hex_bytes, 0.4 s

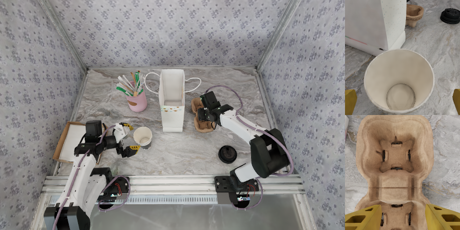R 169 858 501, -3 85 52, 99 -2 10, 43. L -182 807 346, 82 43 37, 41 -1 -91, 93. Camera 952, -1 87 50, 100 1 0

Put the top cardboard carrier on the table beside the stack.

8197CA8BF7EE7FF80F8AF7DF8048868038167F6000
